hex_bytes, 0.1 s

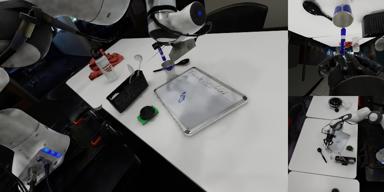R -45 298 742, -46 44 77, -86 -1 -51, 17. Camera 508, -26 61 75, 92 39 0

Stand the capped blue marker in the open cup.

8227FC80A800800800FFD
